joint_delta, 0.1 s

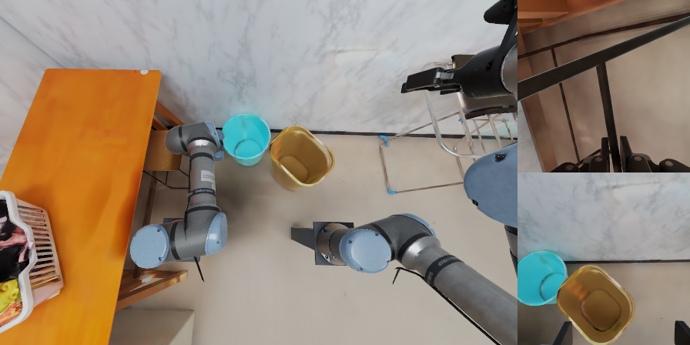R joints -73 -53 -113 -76 82 16, 371 -367 1166, 49 1 -87, -1 -100 -2, 87. L joints -78 -197 -61 -13 134 16, 570 477 217, -14 68 -72, -13 -73 -67, 13. Camera 67 1 1514, 27 0 -96, 2 -100 0

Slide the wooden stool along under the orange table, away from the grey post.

L501490528478499500487
